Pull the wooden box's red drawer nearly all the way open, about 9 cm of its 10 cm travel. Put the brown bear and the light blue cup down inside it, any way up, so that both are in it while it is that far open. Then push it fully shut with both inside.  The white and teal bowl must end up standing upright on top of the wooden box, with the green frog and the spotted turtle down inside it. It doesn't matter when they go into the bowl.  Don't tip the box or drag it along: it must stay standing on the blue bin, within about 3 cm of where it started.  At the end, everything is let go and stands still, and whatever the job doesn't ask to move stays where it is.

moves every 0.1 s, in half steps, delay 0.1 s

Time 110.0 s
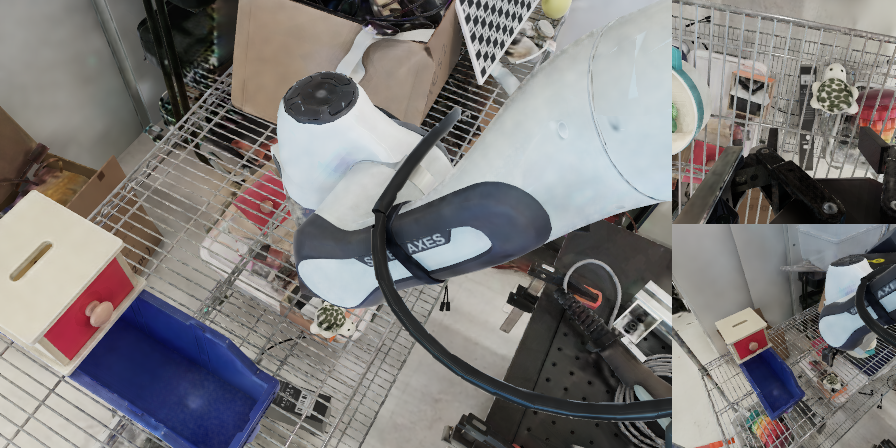C558 R496688348501600503467503406078e577553295

R515488465494512500500
R515488467494512500500
R515488467494512500500
R514488469496512501500
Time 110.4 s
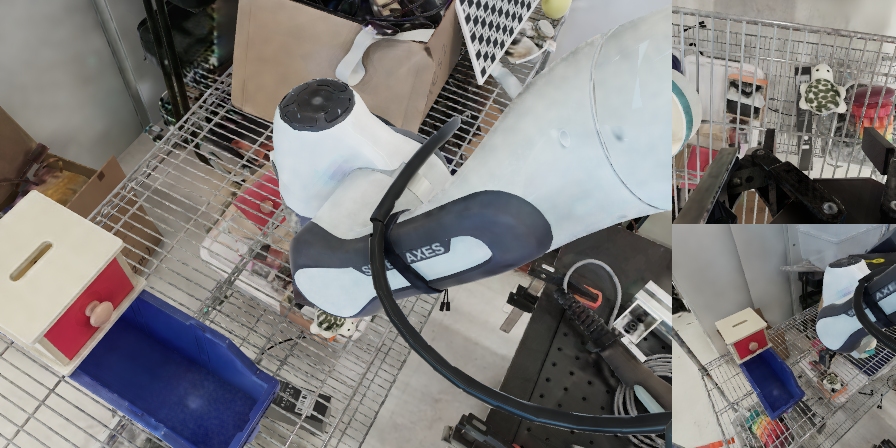C558 R496688345501600502462502407077e577552294

R516488471496510501500
R517488475496508501500
R520488480496506501500
R521488485496506501500
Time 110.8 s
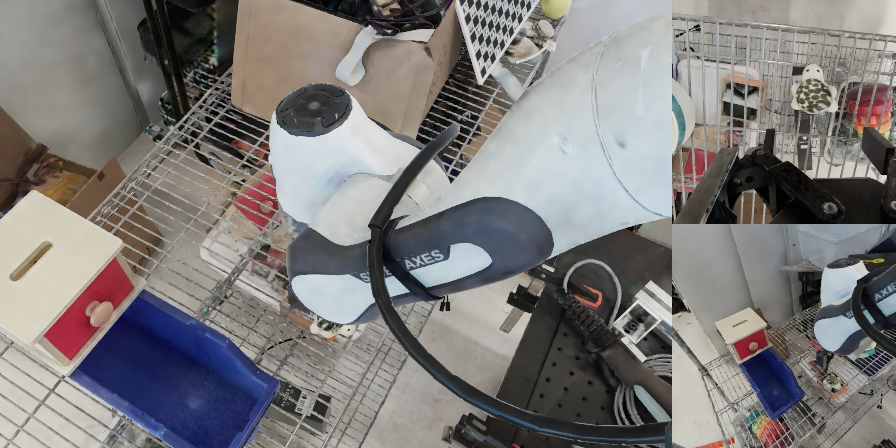C558 R495688343501600501460501408077e577552293

R521490485498506501500
R521490485
R520490487
R518490488
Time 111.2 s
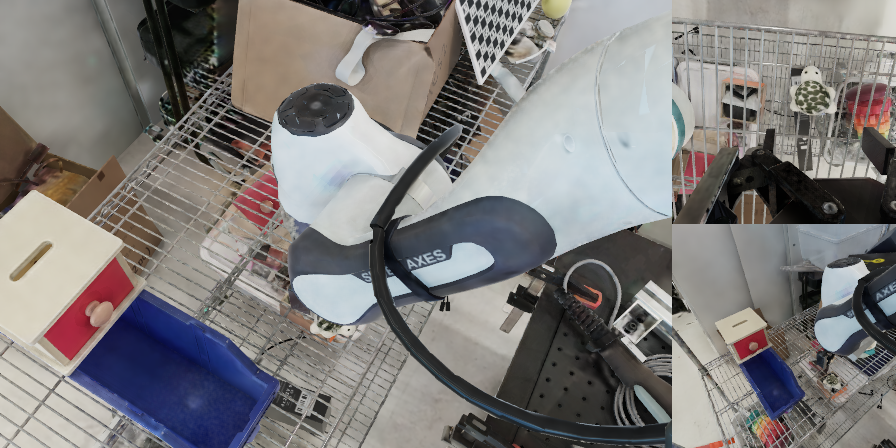C558 R496687342501600501459501409077e577551293

R511492490
R505496495
hold
R496504501
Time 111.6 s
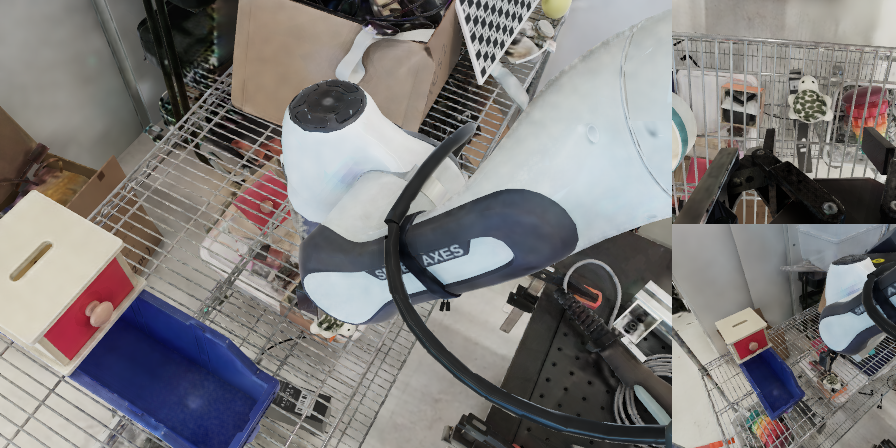C558 R499686341501600500458500409077e579549293

R493506502
R493506502
R493504502
R495504505
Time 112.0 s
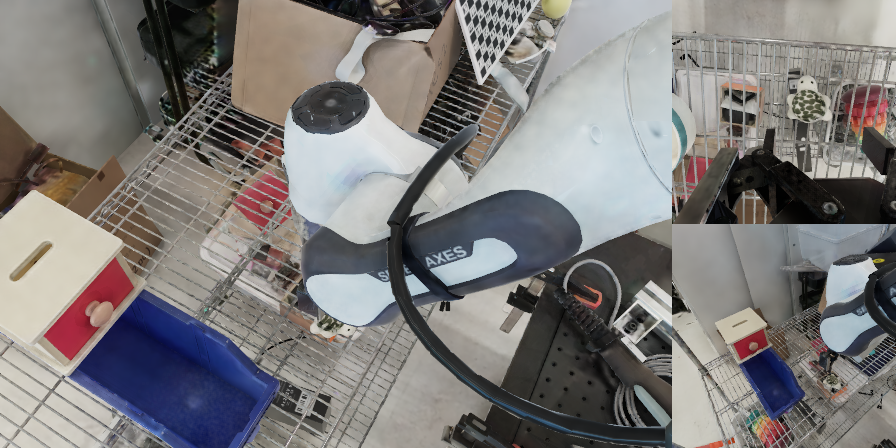C558 R498686341500600500458500409077e579549293

R497504505
R497504503
R497504503
R498532501501496498500
R496558501501492498500
R494584498500490500500
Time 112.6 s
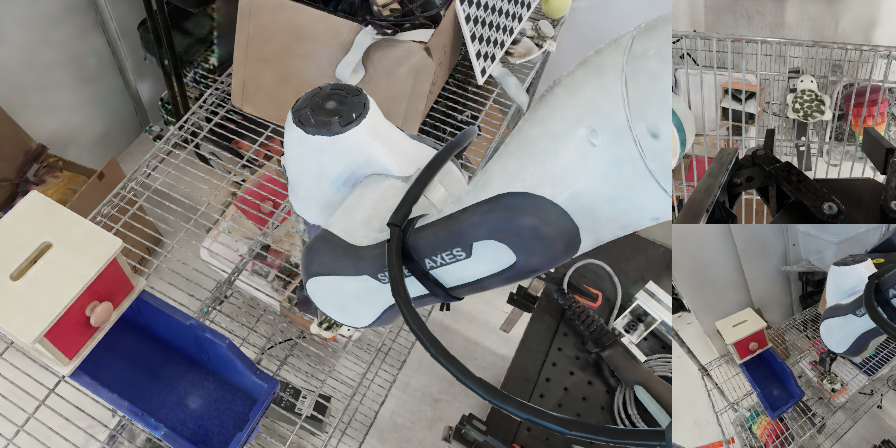C558 R498689340500600500459500409077e577551293

R492600498498486499500
R493576504498488499500
R490568508498490499500
R485556510499492502500
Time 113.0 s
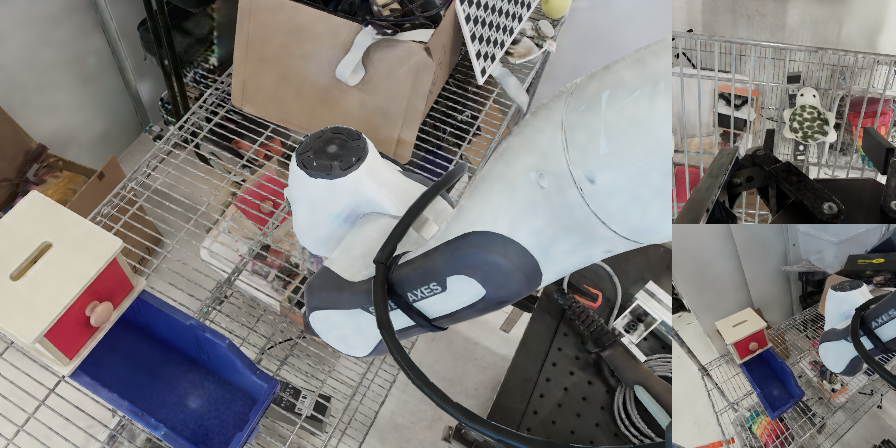C558 R499701339501600500462501408077e573556294

R483546508499492502500
R483544508498492501500
R485540509498494501500
R485536509
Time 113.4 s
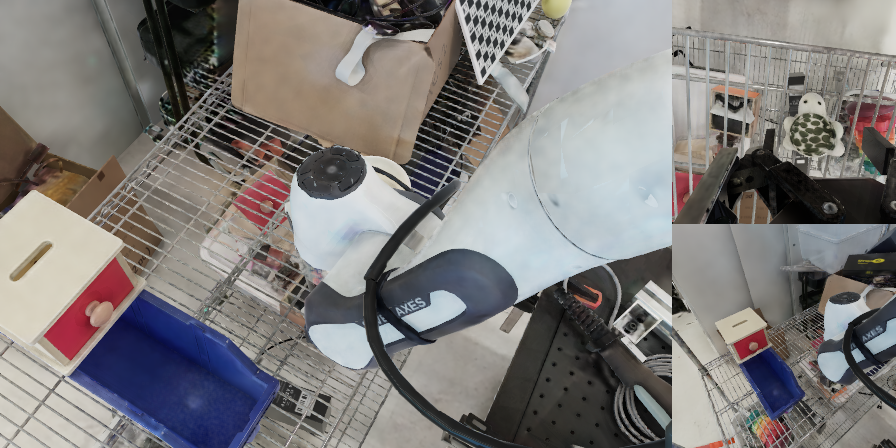C558 R499707339501600500463501407077e570560295

R485526510
R485522509
R485520509
R486520507
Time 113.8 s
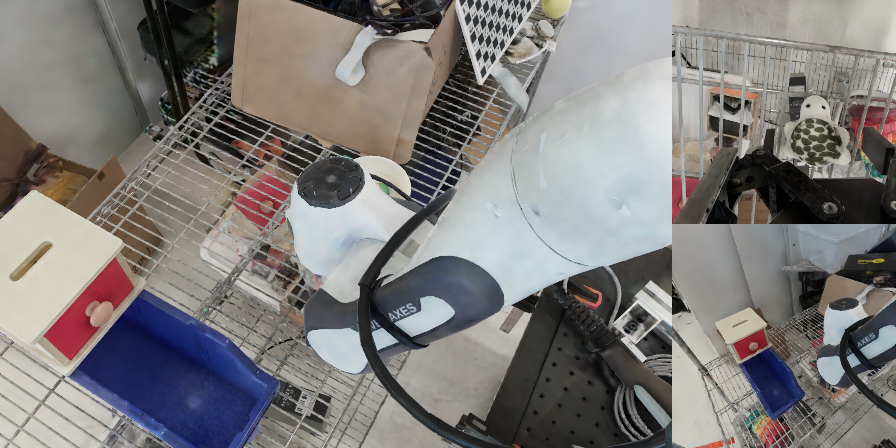C558 R499711339501600500463501407077e569563296

R488522507
R488524507
R488520507
R488514507
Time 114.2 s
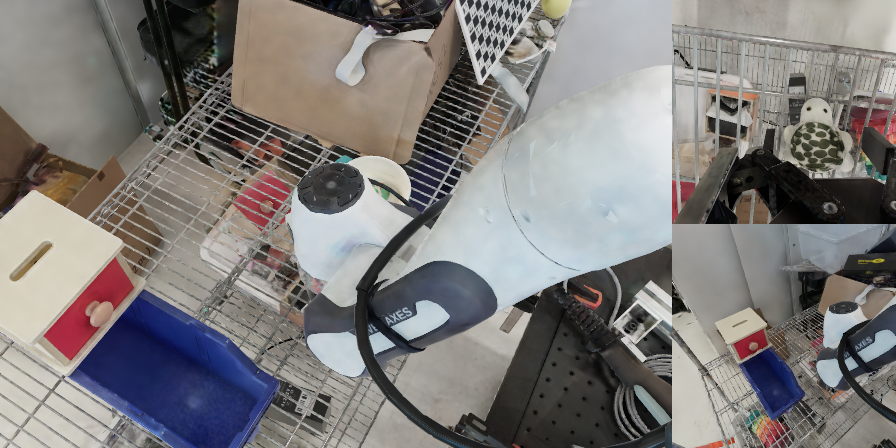C558 R499713339501600500463501407077e568564296

R488508507
R486504507
R488502507
R493502504
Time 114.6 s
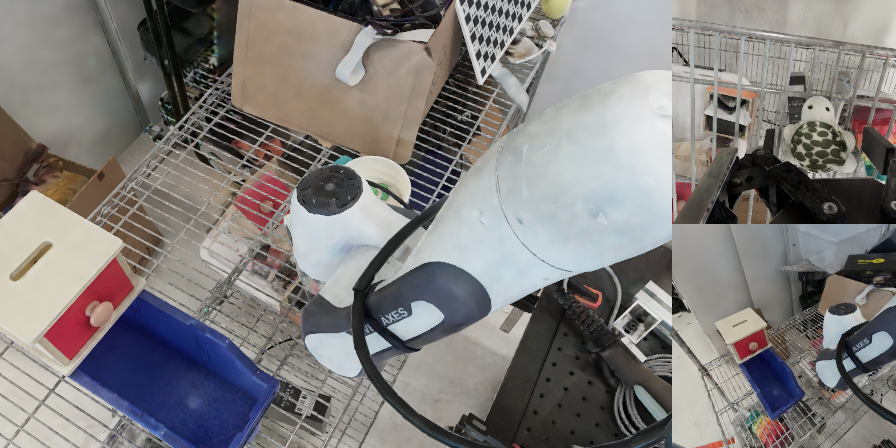C558 R497714340500600500464500407077e567566297

hold
hold
hold
R503498497
